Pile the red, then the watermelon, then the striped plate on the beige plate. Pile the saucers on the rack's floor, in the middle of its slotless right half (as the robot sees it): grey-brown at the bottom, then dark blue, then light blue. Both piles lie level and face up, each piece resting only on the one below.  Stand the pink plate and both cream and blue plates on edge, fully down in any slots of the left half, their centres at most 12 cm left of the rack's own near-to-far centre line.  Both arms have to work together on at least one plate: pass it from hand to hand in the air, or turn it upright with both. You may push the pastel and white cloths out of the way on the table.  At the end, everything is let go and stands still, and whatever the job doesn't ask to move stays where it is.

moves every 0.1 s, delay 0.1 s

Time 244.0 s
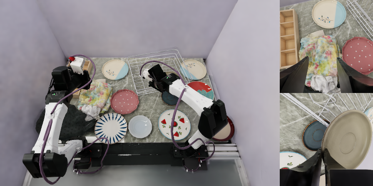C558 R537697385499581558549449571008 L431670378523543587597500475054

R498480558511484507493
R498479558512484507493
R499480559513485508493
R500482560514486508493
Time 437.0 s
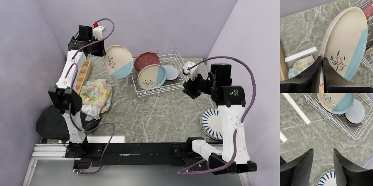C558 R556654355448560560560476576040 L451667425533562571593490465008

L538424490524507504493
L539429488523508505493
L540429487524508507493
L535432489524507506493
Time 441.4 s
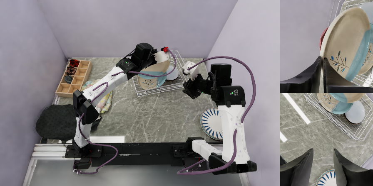C558 R556654355448560560560476576040 L519656407552538576541568439008

L503506502
L503506502
L503506502
L503506502
L503506502
L503505502
L502505501
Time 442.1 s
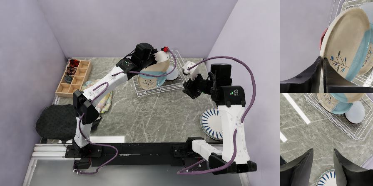C558 R556654355448560560560476576040 L519656407552538576541568439008

L501503501
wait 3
L502509499496500498493
L503517499493498497493
L503526499492498496493
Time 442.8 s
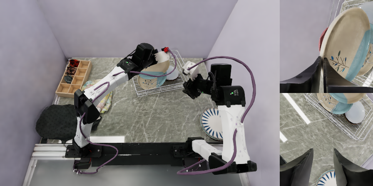C558 R556654355448560560560476576040 L519657408552538576541567438008

L503533499492498496493
L502536498493499498493
L501536497495499499493
L501530494497500498493
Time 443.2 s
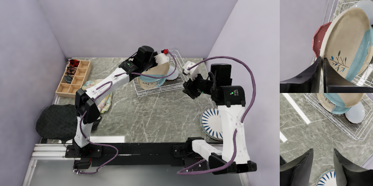C558 R556654355448560560560476576040 L520664408551542575543564436008

L502524492499500497493
L502520489499500496494
L502514487501500496494
L501511487501500495494
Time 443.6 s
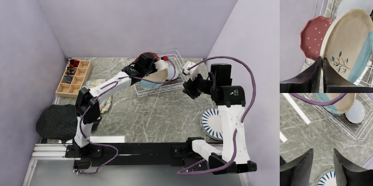C558 R556654355448560560560476576040 L521677407550545574541562433007

L499511487501499495494
L497499490502499495494
L496495493501499494494
L495494494500499494494
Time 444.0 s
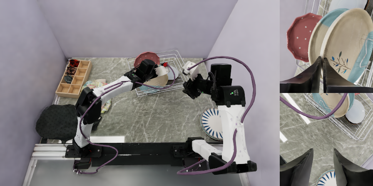C558 R556654355448560560560476576040 L522686405551546573540562432007

L494497494499499494494
L493499495497499495494
L493501496496499495494
L493503497494499495494
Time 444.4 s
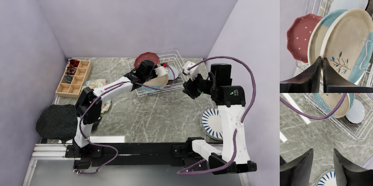C558 R556654355448560560560476576040 L522686406551545573542561433007

L493505498494499496494
L493507499493500496494
L494509499492500497494
L494509499493500497494
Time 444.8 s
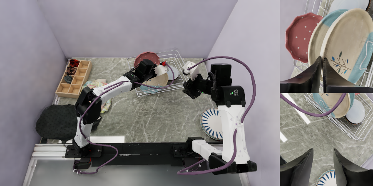C558 R556654355448560560560476576040 L522686407552545573544559432007

L495508498494500498522
L497508496494500499522
L497507496495500499519
L494516494493500502500
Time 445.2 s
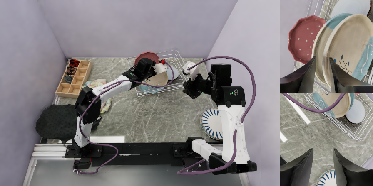C558 R556654355448560560560476576040 L522683408554541574547557433027

L491525491490501504500
L491527491490501505500
L490526491491500506500
L491524491492500506500
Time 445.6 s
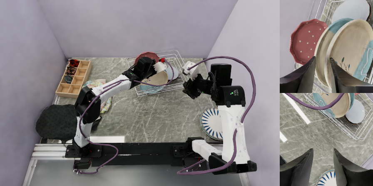C558 R556654355448560560560476576040 L522683408555541573549555432028

L493518492494500505500
L496509495497500503500
L498501498
L500497500
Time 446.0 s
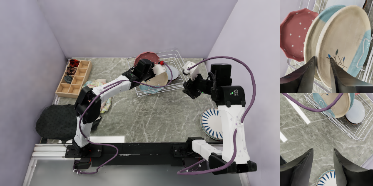C558 R556654355448560560560476576040 L520689406553548570546553429028

L500496500
L501495500
L500495501
L501496501
L501498501
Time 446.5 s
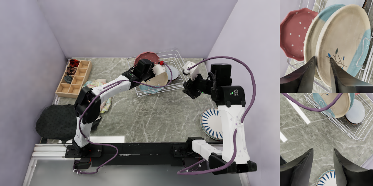C558 R556654355448560560560476576040 L520689406553548570546553429028

L501498501
L501499501
L501498501
R499500500500500500540 L501496499
R499500500500500500540 L500493497
R500500500500500500535 L500489493
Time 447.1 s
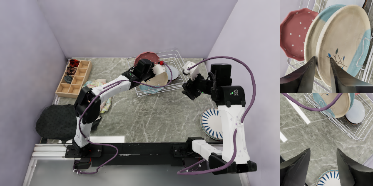C558 R556654355448560560560476576065 L520689406553548570546553429028

R500500500500501500509 L499485490
R500500500500501500505 L499482484
L498482481
L495486475498500502509
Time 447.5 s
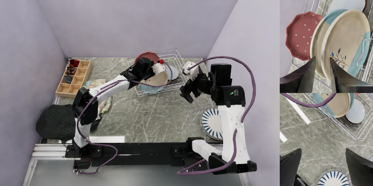C558 R556654355448560560560476576086 L520683404554545571547554430028

L492490470497499502509
L487492463497499503538
L484492459497498503532
L486494464497498503523
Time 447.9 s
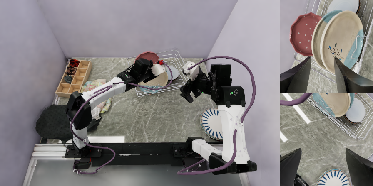C558 R556655355448561560561477576086 L518676396555545570546554429056

L487494467497498502520
L488498472497498503519
L488504475496497504514
L489505478496497504500
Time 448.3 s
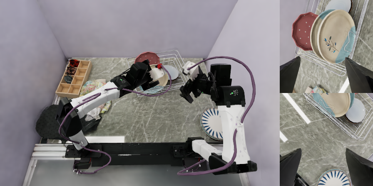C558 R556654355448561560561476576086 L515670385556544570546554429086

L492507483497498504500
L493508486497498504500
L493509489497498504500
L495509489497498504500
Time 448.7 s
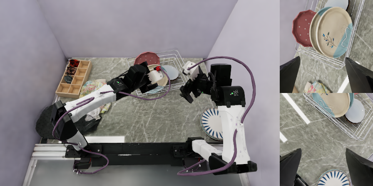C558 R556654355448560561561476576086 L513667380556544570546554429086

L495509489497498503500
L495508489497498503500
L495508490497498503500
L496508492497498503500
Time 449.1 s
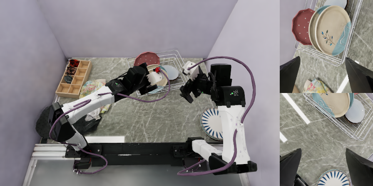C558 R556654355448560561561476576086 L512666377556544570546554429086

L497510494497498503500
L498512497497498504500
L498513498497498504500
L498513498498499504500
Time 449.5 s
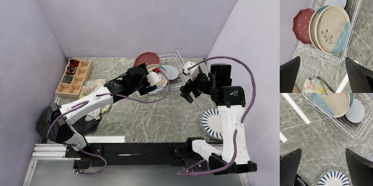C558 R556654355448560561561476576086 L511665376555544570547553429086

L499512498498499504500
L500511499498499503500
L500508500
L500506501
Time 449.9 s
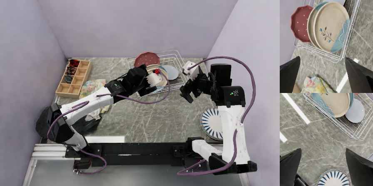C558 R556654355448560561561476576086 L510667375554546570546554429086

L501505501
L501505501
L502504501
L502504501
L502504501
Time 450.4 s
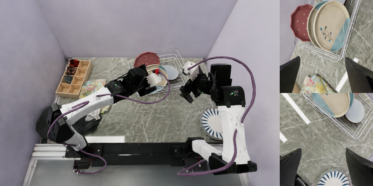C558 R556654355448560561561476576086 L510667375553547570546554429086

L501503501
hold
hold
hold
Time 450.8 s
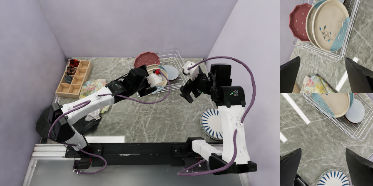C558 R556654355448560561561476576086 L510669375553548570546553429086

hold
hold
hold
hold
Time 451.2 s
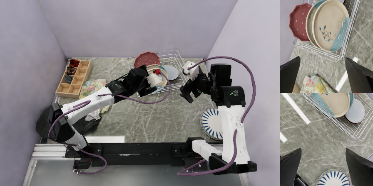C558 R556654355448560561561476576086 L510669375553548570546553429086

hold
hold
hold
hold
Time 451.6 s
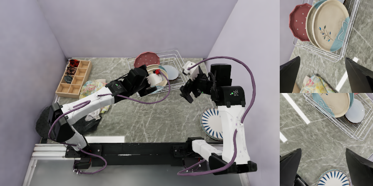C558 R556654355448560561561476576086 L510669375553548570546553429086

hold
hold
hold
hold
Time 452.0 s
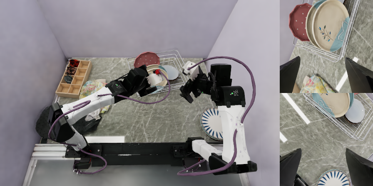C558 R556654355448560561561476576086 L510669375553548570546553429086

done
